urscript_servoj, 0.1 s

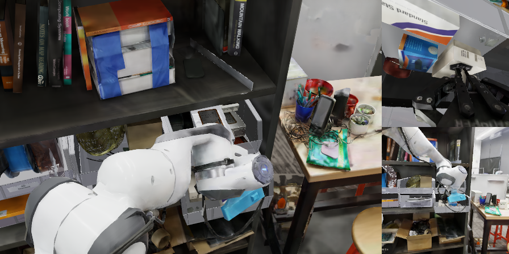R joints 30 4 -43 -126 57 126 -112, 582 0 74, 31 57 -76, -88 47 -1, 9. Camera -135 -309 1013, 67 33 -67, 44 -90 0
servoj([0.5209, 0.0611, -0.7470, -2.2048, 0.9910, 2.2036, -1.9609])
rq_move(229)

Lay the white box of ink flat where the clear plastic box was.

servoj([0.4977, 0.1223, -0.7555, -2.1575, 1.0118, 2.1561, -1.9848])
rq_move(231)
